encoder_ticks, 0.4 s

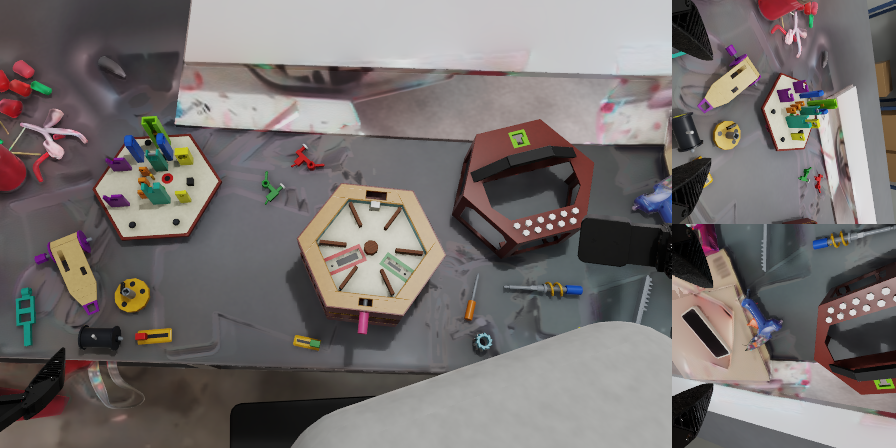R joints 14 -43 9 -139 94 41 98, 360 -398 243, 44 -41 -80, 86 -6 51, 92. L joints 37 8 48 -117 1 17 -63, 270 454 146, 75 -30 -59, -39 -92 -4, 92. Camera 151 56 914, 31 -2 -95, -5 -100 0
2211,1558,2147,463,3113,2515,3158,92,2465,2138,2591,715,2057,2247,1329,92

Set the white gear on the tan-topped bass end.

2251,1445,2340,427,3314,2487,3172,92,2465,2138,2591,715,2057,2247,1329,92
